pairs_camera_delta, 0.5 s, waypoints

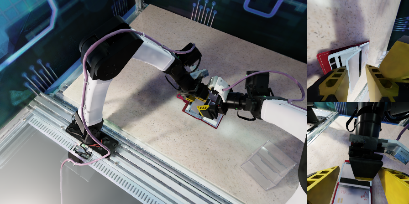R 187 -15 726, -75 -11 65, 43 -83 35, 86. L 185 -7 766, 64 64 42, 58 -5 -82, 34. Camera 705, 0 -49 -87

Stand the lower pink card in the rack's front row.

R: position x=+20 y=+36 z=+35 rotation rx=-10.2 ry=+8.6 rz=+2.4 grip=-1 | L: position x=-13 y=+17 z=+21 rotation rx=+0.0 ry=-3.7 rz=+1.5 grip=+1
